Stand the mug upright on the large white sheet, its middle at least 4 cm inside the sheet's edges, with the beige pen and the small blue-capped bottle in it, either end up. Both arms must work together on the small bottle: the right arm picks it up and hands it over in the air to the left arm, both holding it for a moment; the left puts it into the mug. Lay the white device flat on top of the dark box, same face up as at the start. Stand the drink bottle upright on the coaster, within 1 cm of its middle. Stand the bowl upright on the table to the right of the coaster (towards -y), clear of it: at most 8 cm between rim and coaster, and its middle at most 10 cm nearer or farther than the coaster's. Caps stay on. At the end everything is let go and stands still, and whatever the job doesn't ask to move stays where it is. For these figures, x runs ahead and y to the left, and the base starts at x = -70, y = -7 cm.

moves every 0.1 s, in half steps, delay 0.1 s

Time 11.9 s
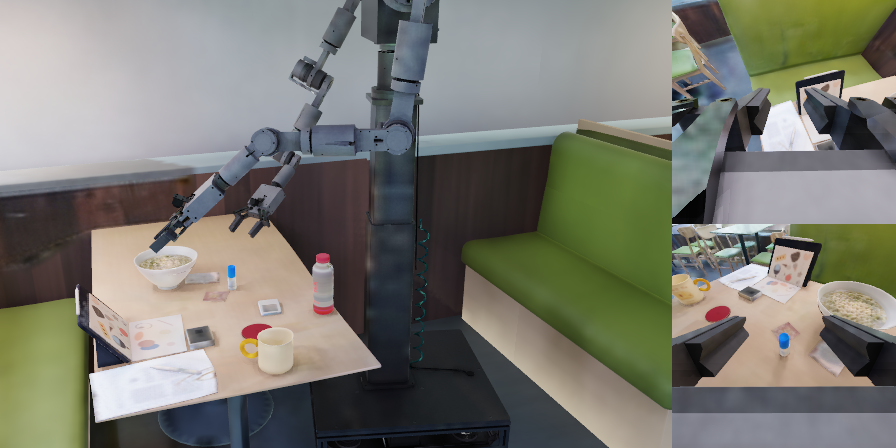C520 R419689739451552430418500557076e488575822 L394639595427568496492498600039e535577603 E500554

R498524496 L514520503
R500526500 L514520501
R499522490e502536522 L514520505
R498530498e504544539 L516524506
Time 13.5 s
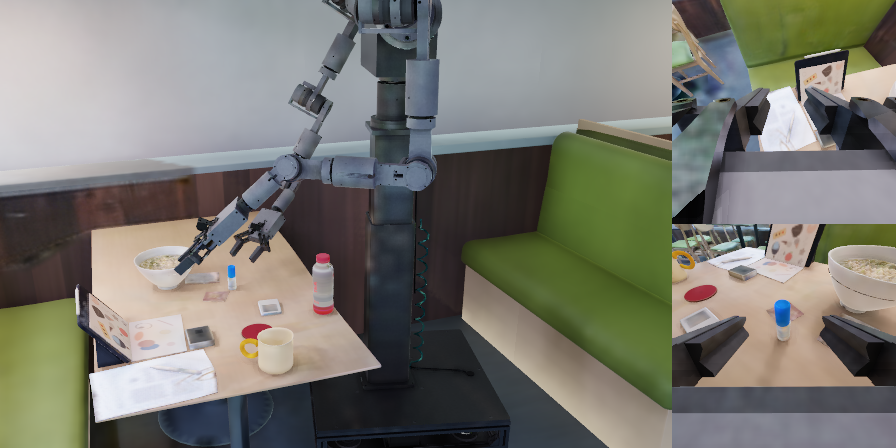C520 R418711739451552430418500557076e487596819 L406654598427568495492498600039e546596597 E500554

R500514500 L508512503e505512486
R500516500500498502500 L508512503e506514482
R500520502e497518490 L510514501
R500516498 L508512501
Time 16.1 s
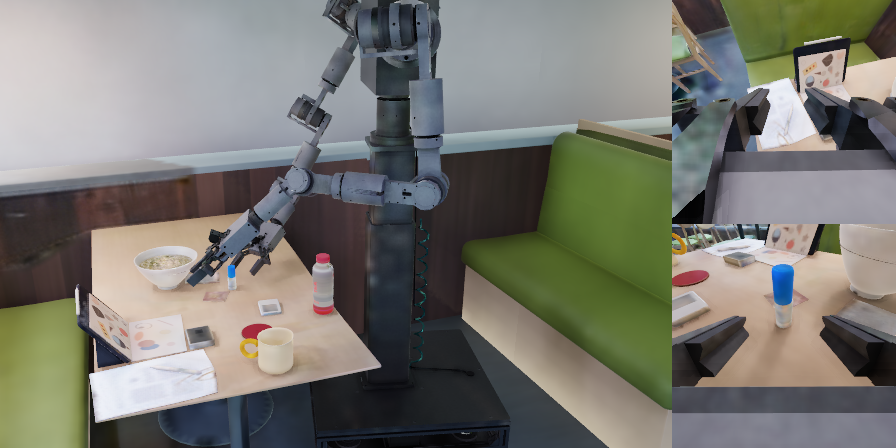C520 R418722739451551429417499556076e486607814 L412662601427568496492498600039e551606593 E500554

R490514483
R491514485
R491512487
R491510487
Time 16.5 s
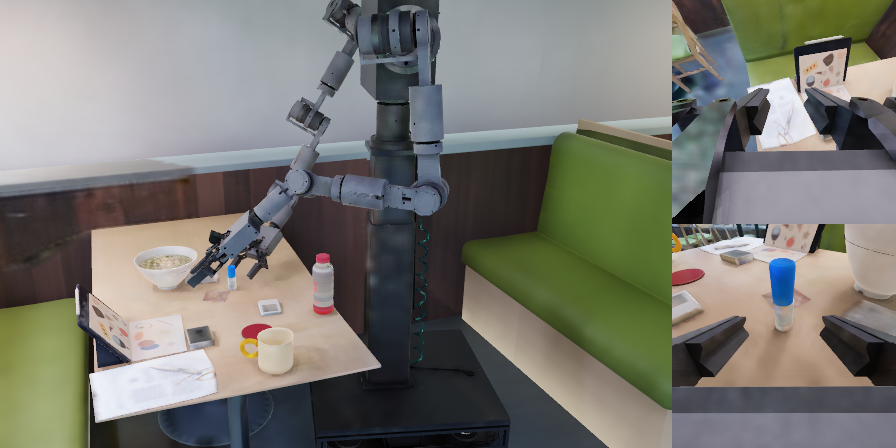C520 R416725736451551429417500557076e485610812 L412663601427568495492498600039e551609592 E500554

R493508489 L502494500
R495508491 L502494500
R495508491 L500496500
R495506491 L500496500
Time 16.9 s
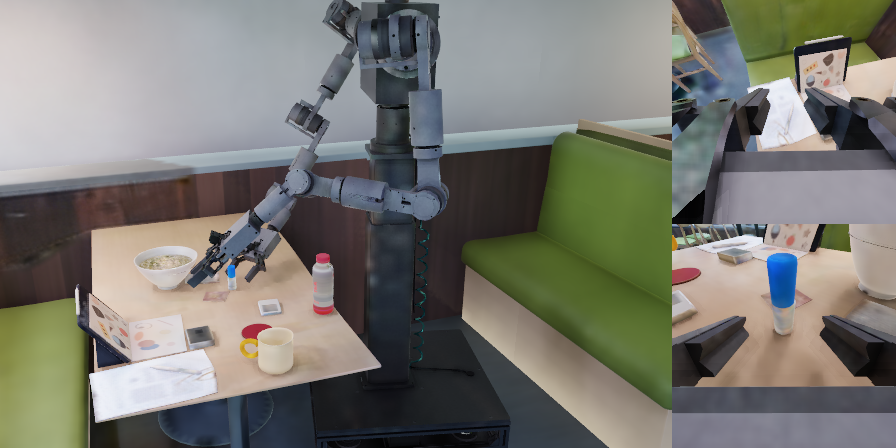C520 R414726733451551429418500557076e484612811 L412663600427568495492498600039e551612591 E500554

R495506493 L500494500
R495506493 L500496500
R497506494
R497504494 L500496500
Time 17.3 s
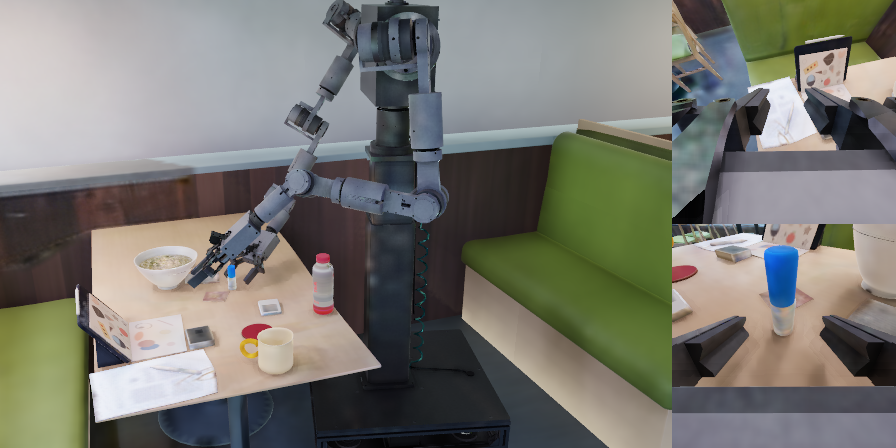C520 R414727732451551429417499556076e484613810 L413663600427568495492498600039e551613591 E500554

R497506494
R497506494
R496506496
R496504496
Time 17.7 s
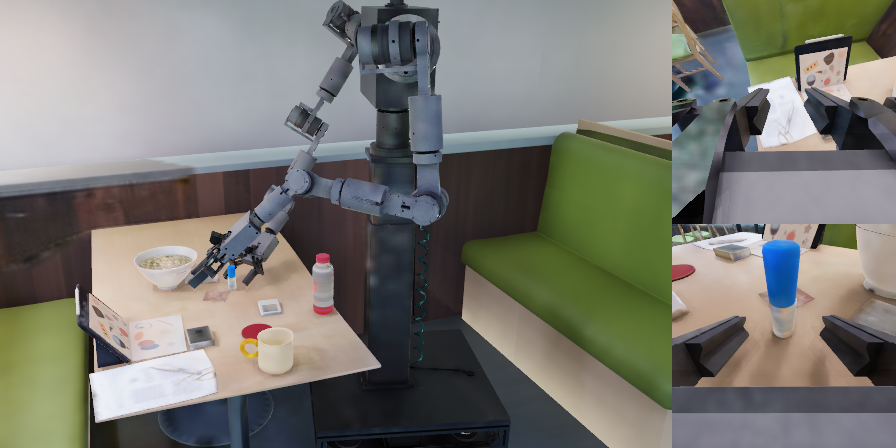C520 R413728731451551429417499556076e483614810 L413663600427568495492498600039e551615591 E500554

R498506496
R497504494
R497506494
R497504494
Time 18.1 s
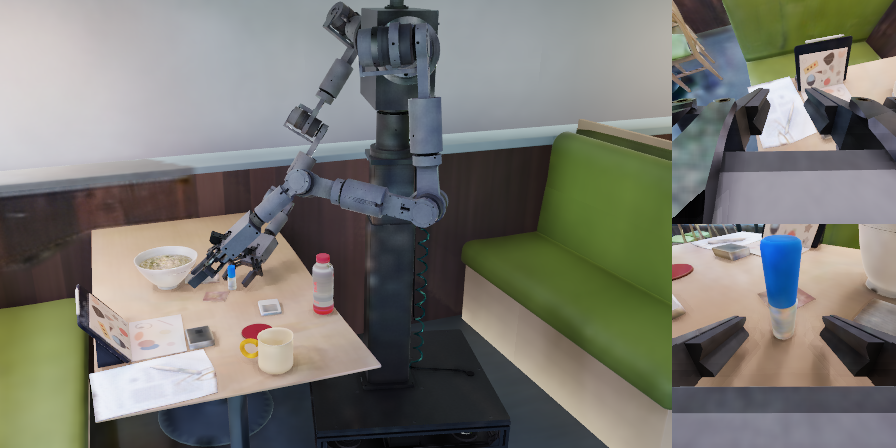C520 R412729730451551429417499556076e483615809 L413663600427568495492498600039e550616590 E500554

R496506496
R498504496
hold
hold
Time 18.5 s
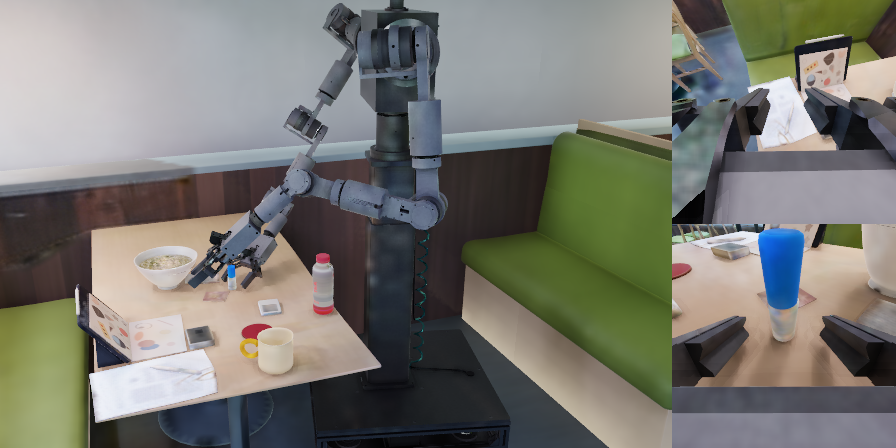C520 R412730729451551429417499556076e483616809 L413663600427568495492498600039e550617590 E500554

hold
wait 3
R500500500500500500460
R500502500500500500460
R500502500500500500460
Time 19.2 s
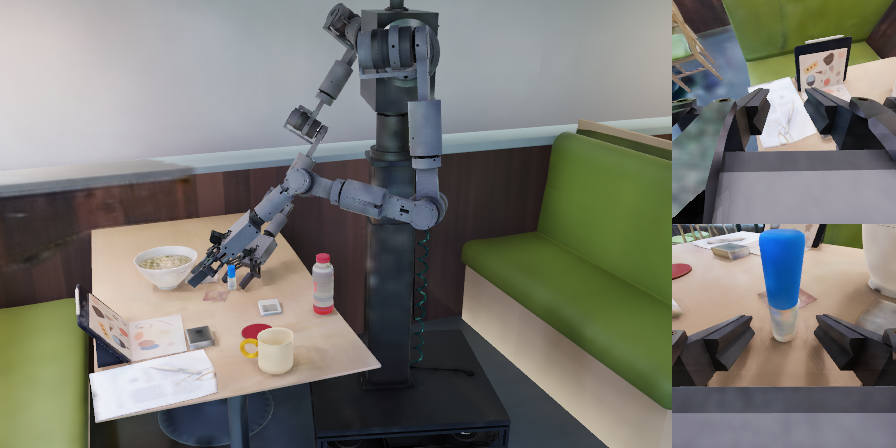C520 R412730729451551429417499557056e483616809 L413663600427568495492498600039e550617590 E500554

R500500500500500500460
R500502500500500500474
R500502500500500500476
R500500500500500500476
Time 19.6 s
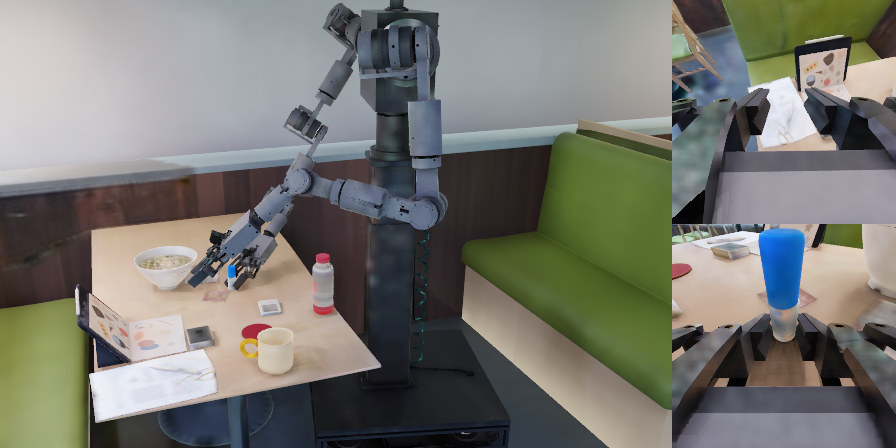C520 R412730729451551429417499556025e482616809 L413663600427568495492498600039e550617590 E500554

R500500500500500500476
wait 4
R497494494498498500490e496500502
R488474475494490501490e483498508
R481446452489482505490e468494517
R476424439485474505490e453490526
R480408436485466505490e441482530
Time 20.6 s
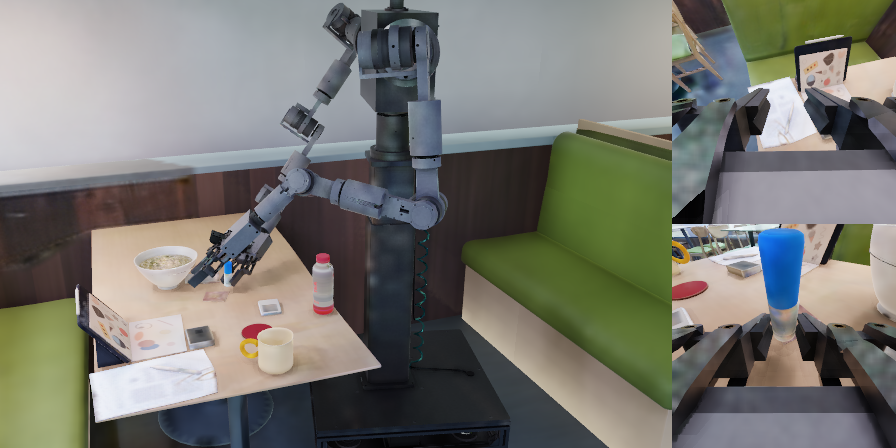C520 R410723723456547424414501551025e479615811 L413663600427568495492498600039e550617590 E500554

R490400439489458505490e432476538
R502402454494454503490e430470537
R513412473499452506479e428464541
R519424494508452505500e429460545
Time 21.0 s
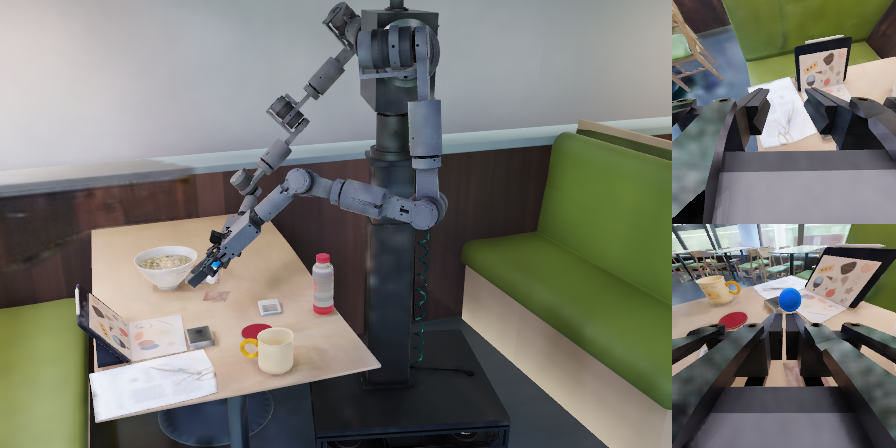C520 R409700709484539409402503518001e464609820 L413663600427568495492498600039e550617590 E500554

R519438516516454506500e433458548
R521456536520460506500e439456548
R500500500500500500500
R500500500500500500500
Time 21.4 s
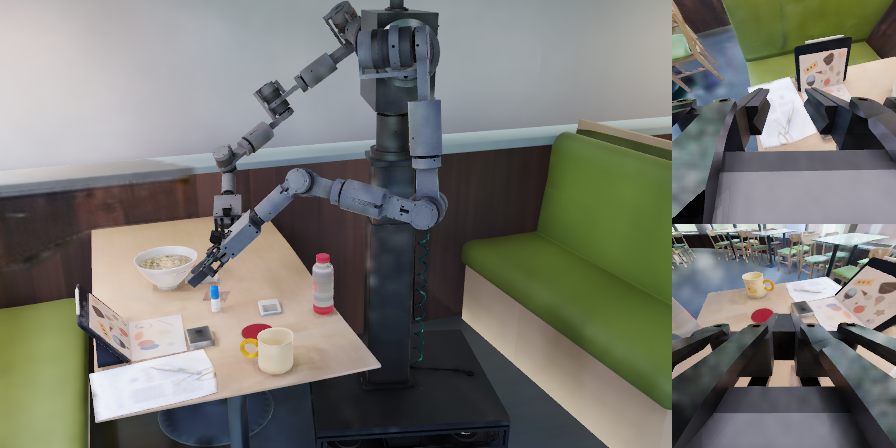C520 R412688711507546411400500492000e451601828 L413663600427568495492498600039e550617590 E500554

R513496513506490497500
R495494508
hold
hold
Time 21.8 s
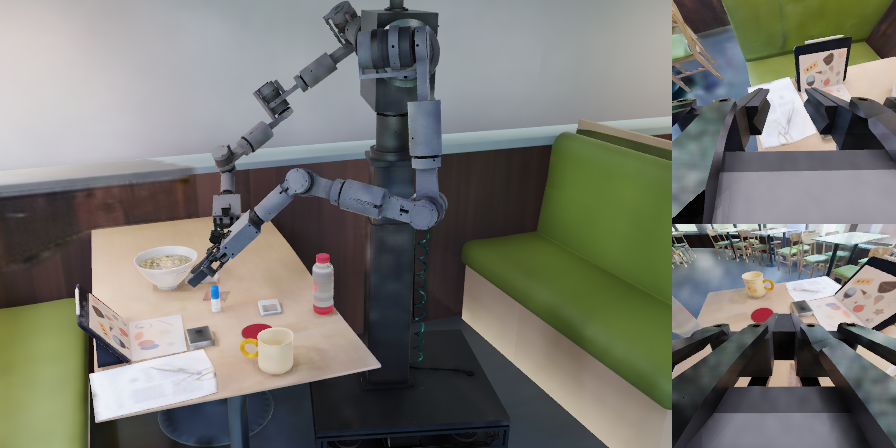C520 R413688712510547412401502490000e450601828 L412663600427568495492498600039e550617590 E500554

hold
B504504505
B507508510
B510512515
B511515517
B512517519
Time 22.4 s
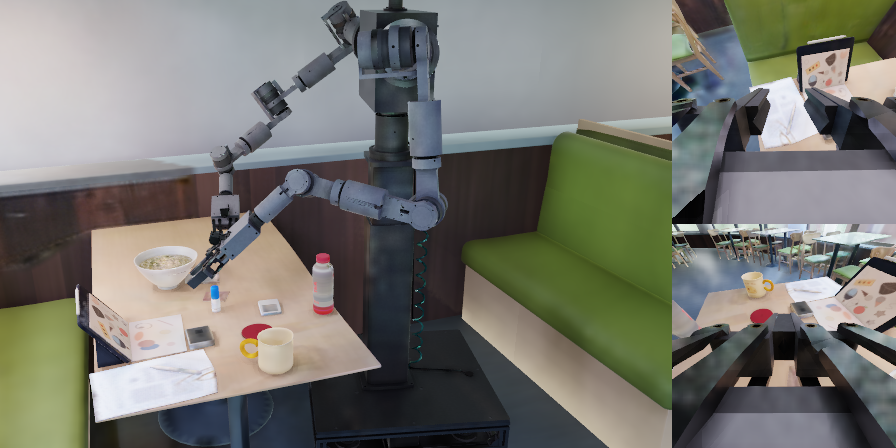C520 R412688709511547412401502488000e448601826 L413663597427568495491498600039e550617589 E500554

B512517520
B512517520
B512517520
B511517520
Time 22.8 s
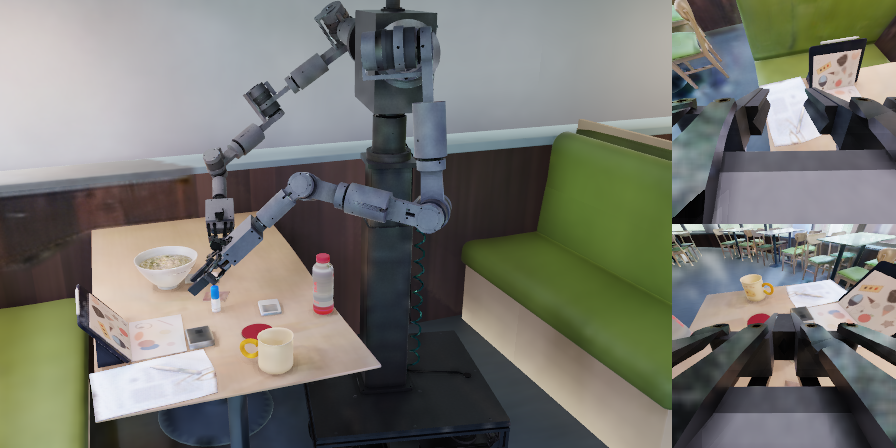C520 R411688700514547413401502485000e442601817 L415663588427568492487498599039e553617584 E500554

B511517520
B511517520
B512517520
B512516520
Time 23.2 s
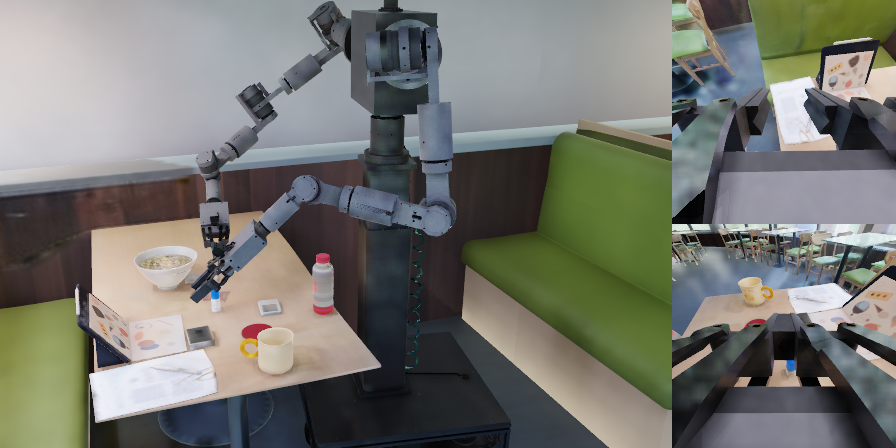C520 R409688690517547413402502481000e437601809 L418663579428568489483498599039e556617580 E500554

B512516520
B512516520
B512516520
B512517520
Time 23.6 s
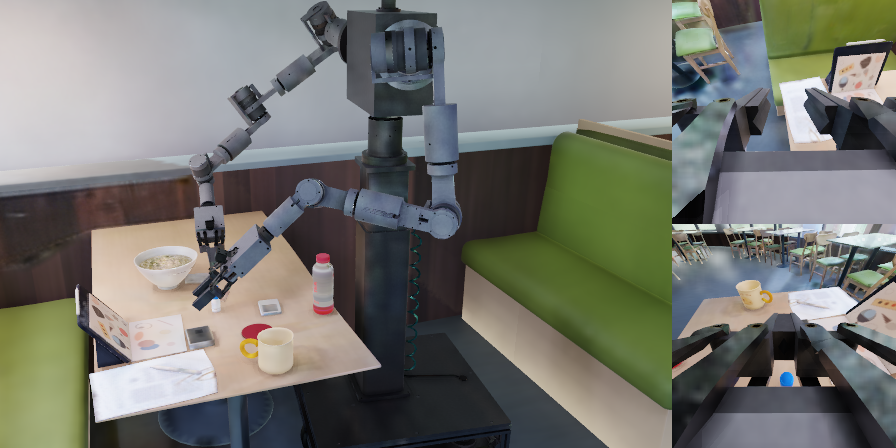C520 R408688681520547414403502478000e432601800 L421663570428568487480498598039e559617576 E500554

B512517520
B512517520
B512517520
B509512515
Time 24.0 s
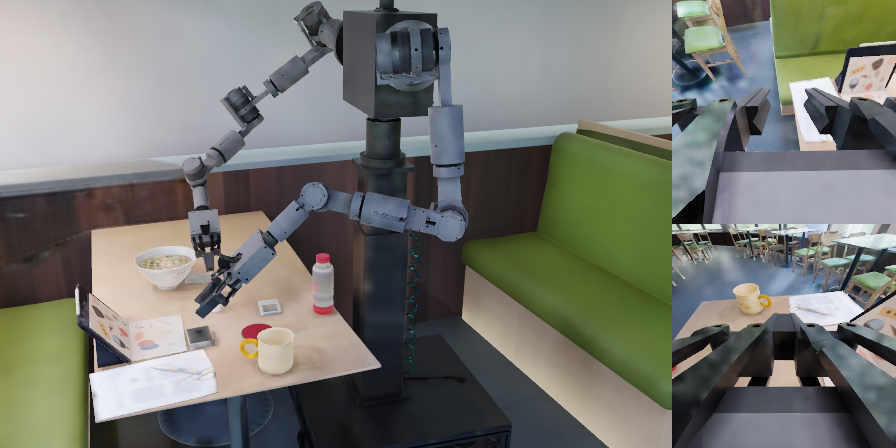C520 R408688671524547415403502474000e427601792 L425663561429568484476498597039e562617572 E500554

B506508510
B504504506
hold
hold
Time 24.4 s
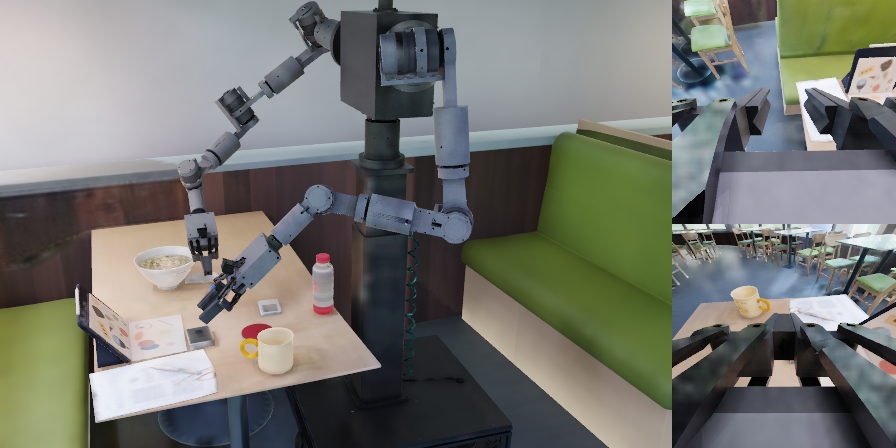C520 R408688665526547416404502472000e424601786 L427663555429568482474498597039e564617570 E500554

hold
hold
R500502500500502500540
R500500500500502500540
R502500499500500500540
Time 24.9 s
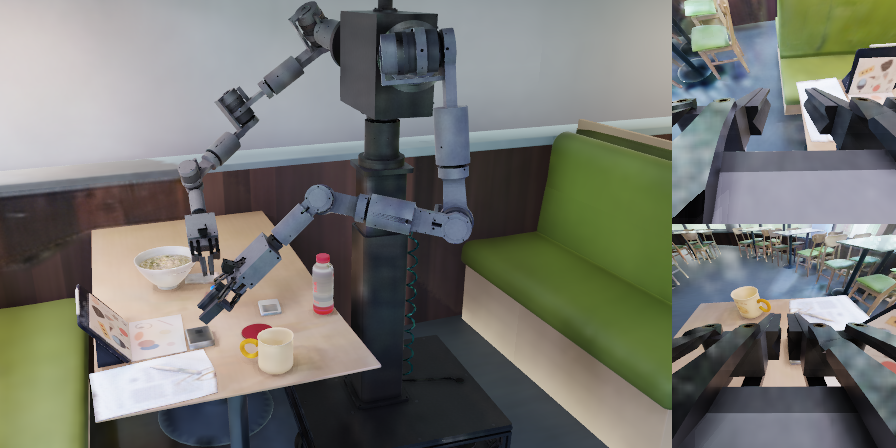C520 R408688665526547415404502472017e424601786 L427663555429568482474498596039e564617570 E500554

R500502500500500500540
R500500500500500500534
R500500500500500500523
R500502500500500500508
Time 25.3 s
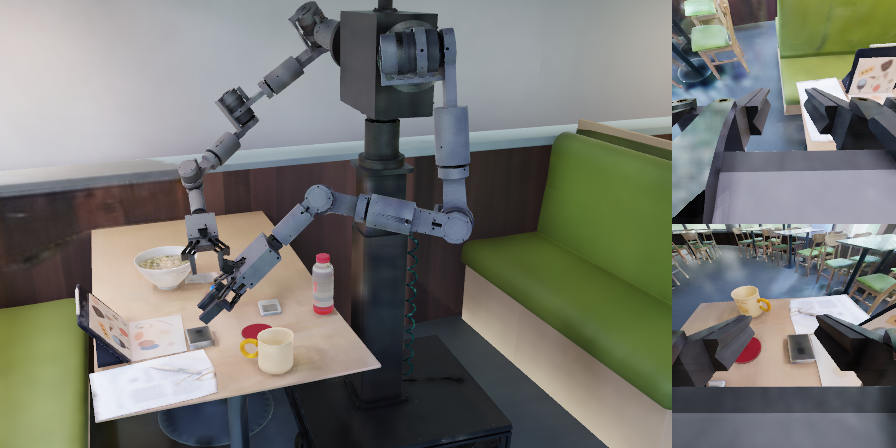C520 R408688665526547416404502472069e424601787 L427663555429568482474498596039e564617570 E500554

hold
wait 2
R500496500
R500494500
R500490500
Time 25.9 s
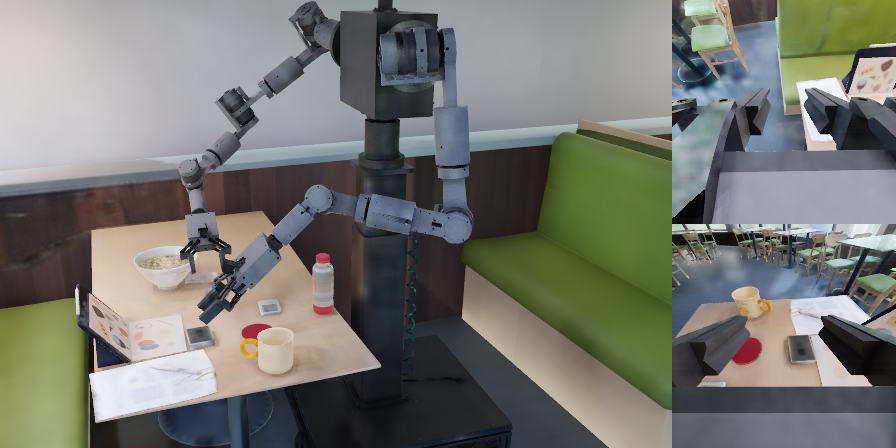C520 R409688665526547415404502472073e424601787 L427663555429568482474498596039e564617570 E500554

R500488500e509510513
R499484510502508501500e515516550
R498478520503516503500
R498480529503516503500
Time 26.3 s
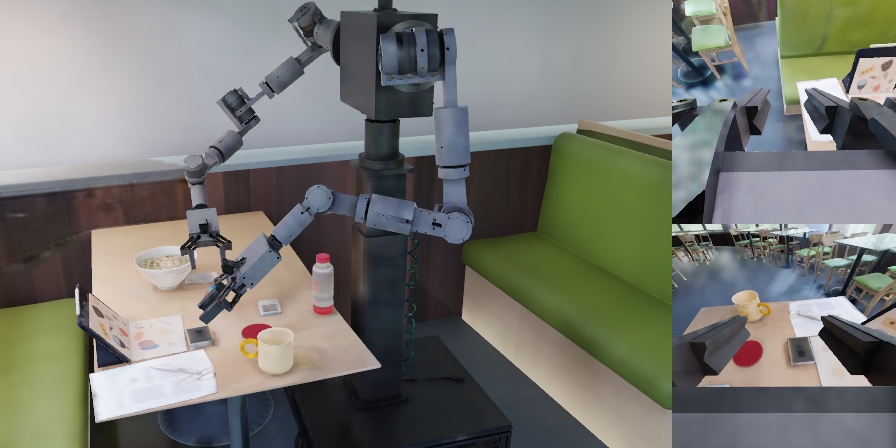C520 R409684666522548415403502476073e424602794 L427663555429568482474498596039e564617570 E500554

R503478526502516501500
R497492518502510501500e516510538
R501498504e519514507
hold
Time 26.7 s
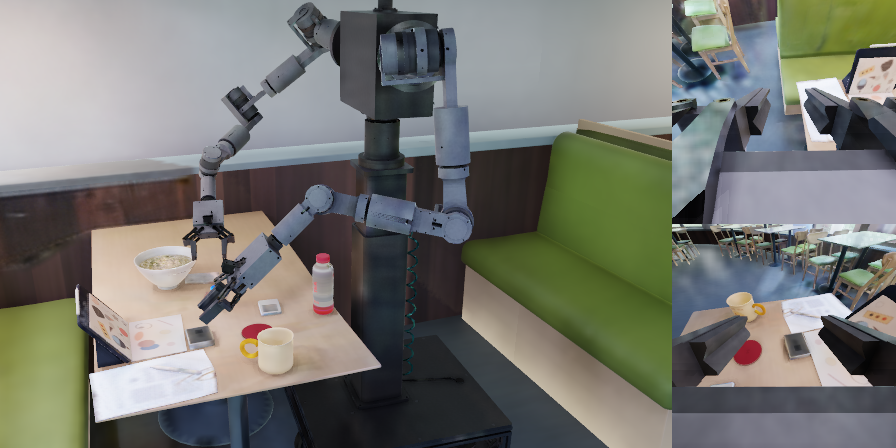C520 R408681670514549414401502485073e425603807 L427663555429568482474498596039e564617570 E500554

hold
hold
R500516506500504500500e509506505
R500554523498518499500e529520517
R498600551501532498500e550532529
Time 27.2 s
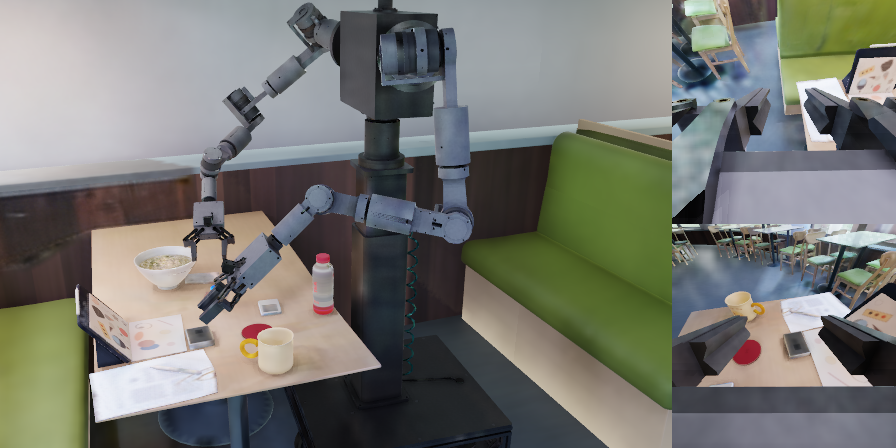C520 R408683671511549413401501488073e428605808 L427663555429568482474498596039e564617570 E500554

R497640589509542496500e565538535
R499658618517546499500e570536539
R508646625521540500500e561528532
R513598591517524499500e540516522
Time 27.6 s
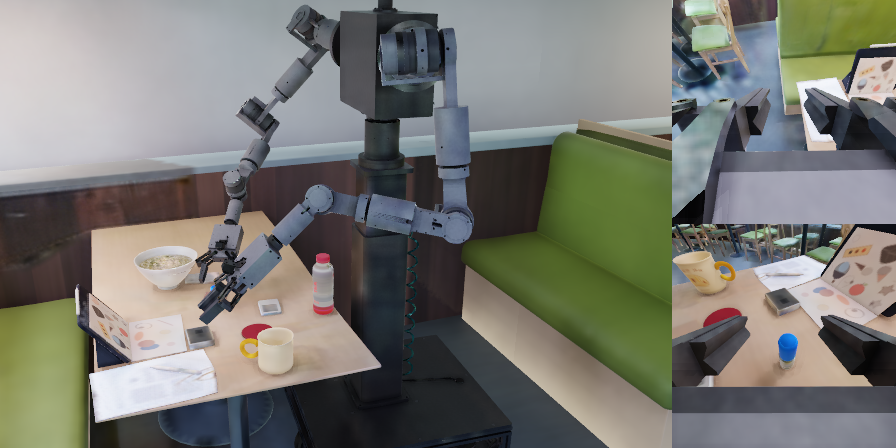C520 R407712691486555418402501518073e439611814 L427663555429568482474498596039e564617570 E500554

R508538538507510498500e516506509
R503506505
hold
hold
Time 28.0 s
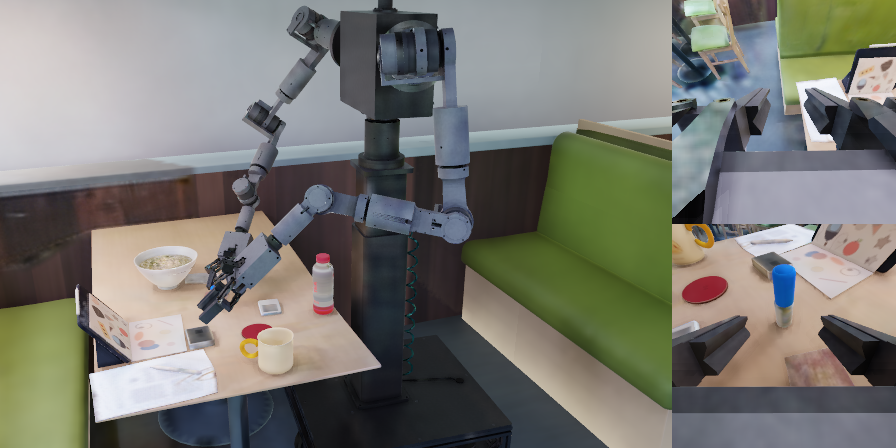C520 R409721700480560423403500525073e444613816 L427663555429568482474498597039e564617570 E500554

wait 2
R496508491
R495514482
R497514480
R497512482500498500500
R497510482
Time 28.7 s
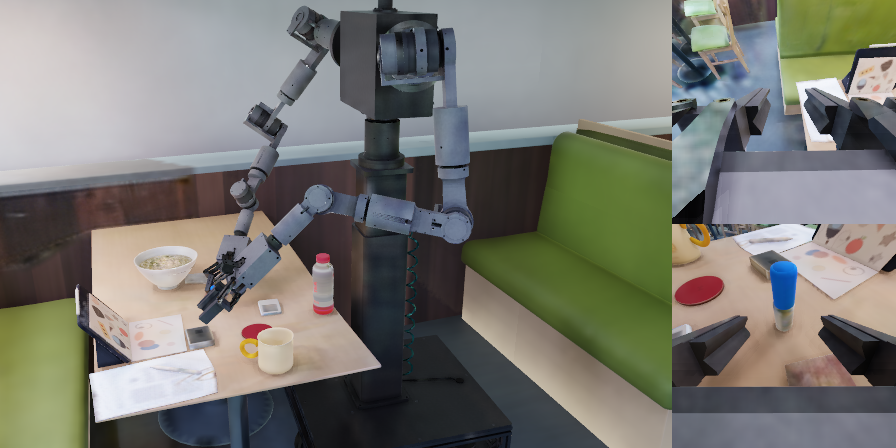C520 R408724697480560423403500526073e446615812 L427663555429568482474498597039e564617570 E500554

R496510484
R499508489e520510481
R499506489e521510483
R499506489
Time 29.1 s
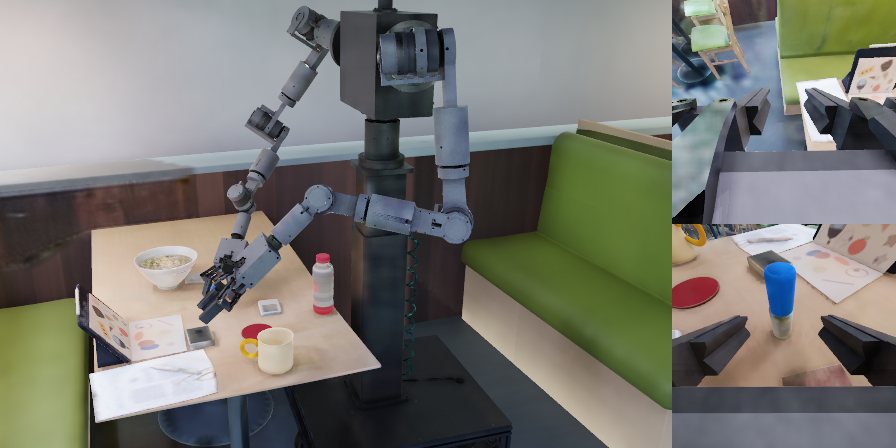C520 R406725693480560422403500525073e449616807 L427663555429568482474498597039e564617570 E500554

R498508491
R499506489
R498506491
R498504493
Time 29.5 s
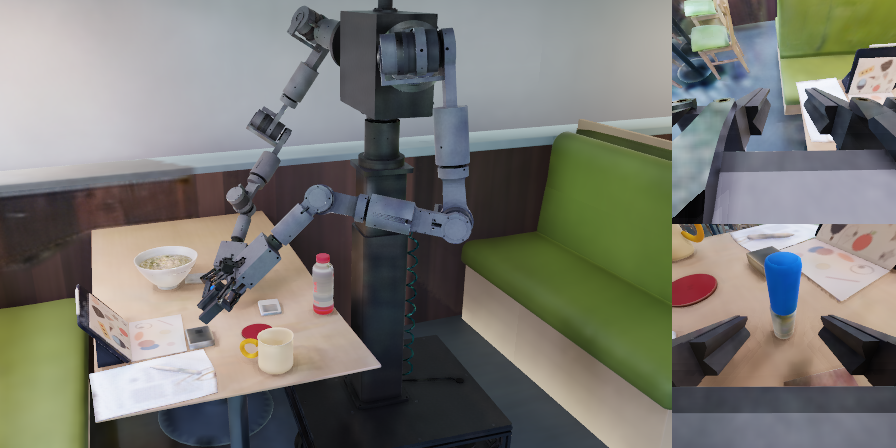C520 R406727692480560423403500525073e451617803 L427663555429568482474498597039e564617570 E500554

R500504494
R500504494
R498504493
R498504493
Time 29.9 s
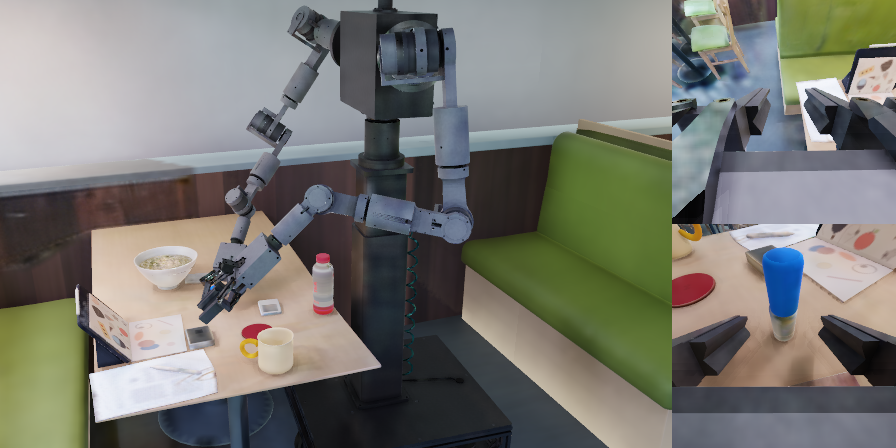C520 R406728691480560423403500525073e451618801 L427663555429568482474498597039e564617570 E500554

R500504494
R500504494
R498504493501500502500
R498504493
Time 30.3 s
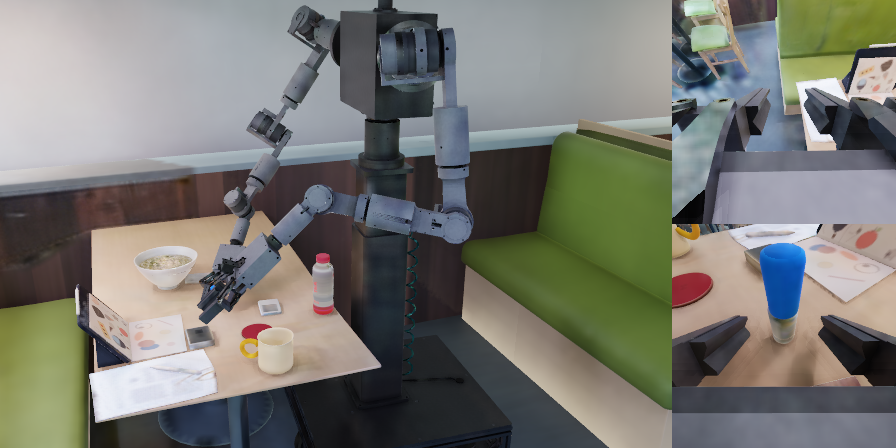C520 R406729689480560423403500525073e452618797 L427663555429568482474498597039e564617570 E500554

R500504494
R499504496
R499504496
R499502496
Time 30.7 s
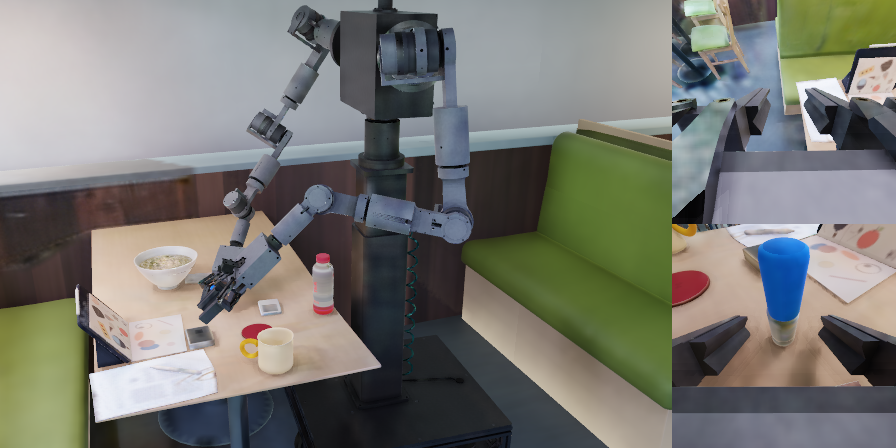C520 R405730688480560423403499525073e452618795 L427663555429568482474498597039e564617570 E500554

hold
hold
hold
hold
R500500500500500500460
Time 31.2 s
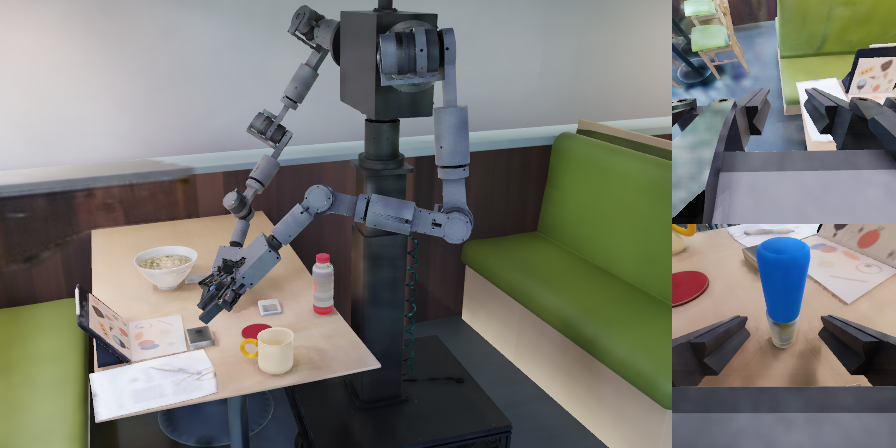C520 R405730688480560423403499525073e452618794 L427663555429568482474498597039e564617570 E500554

R500500500500500500460
R500500500500500500460
R500500500500500500460
R500502500500500500475
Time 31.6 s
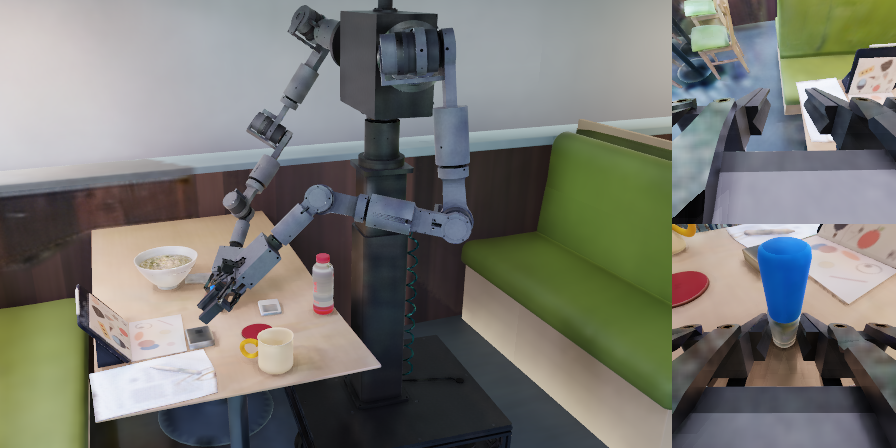C520 R405730688480560423403499525026e452618794 L427663555429568482474498597039e564617570 E500554

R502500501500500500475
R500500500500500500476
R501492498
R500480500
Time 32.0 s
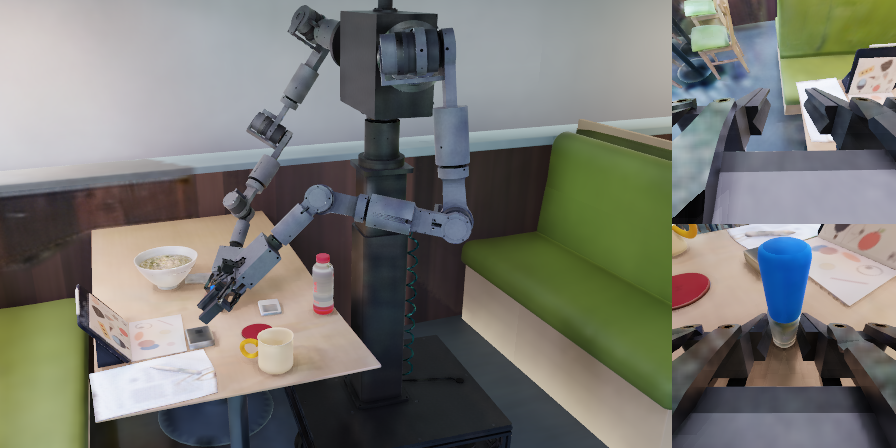C520 R405729687480560423403499525025e451617795 L427663555429568482474498597039e564617570 E500554

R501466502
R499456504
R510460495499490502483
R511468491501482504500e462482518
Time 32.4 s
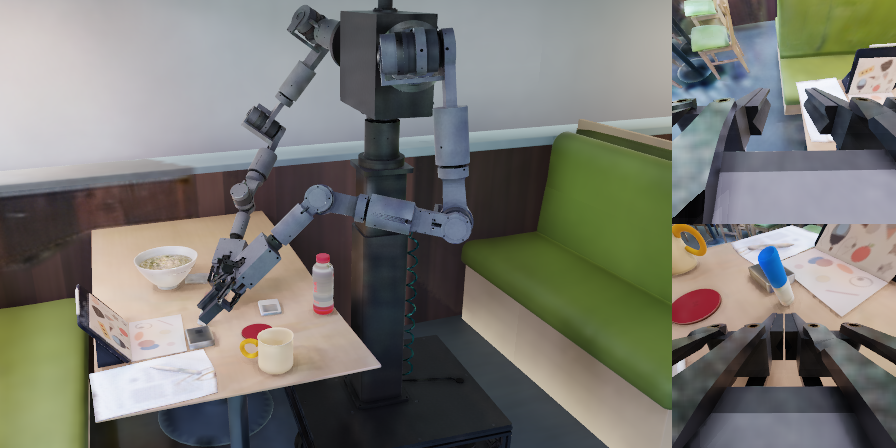C520 R406721687481560422403500525001e444615804 L427663555429568482474498597039e564617570 E500554

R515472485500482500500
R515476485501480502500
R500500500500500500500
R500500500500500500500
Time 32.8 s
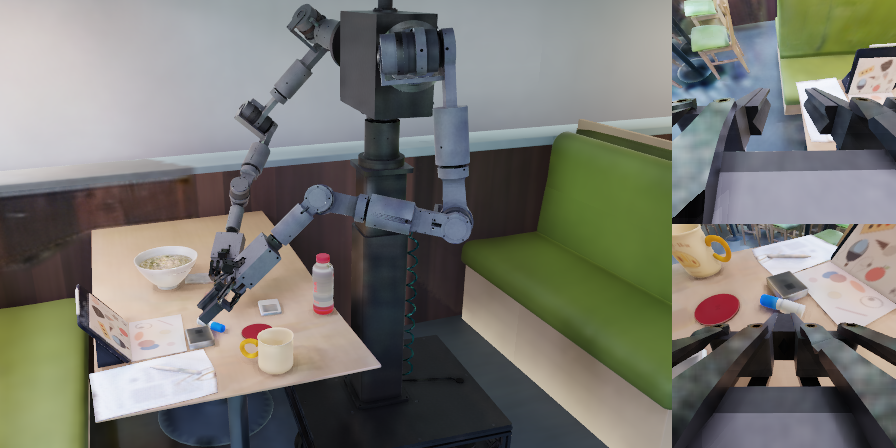C520 R409716684489560421401500513000e438611806 L427663555429568482474498597039e564617570 E500554

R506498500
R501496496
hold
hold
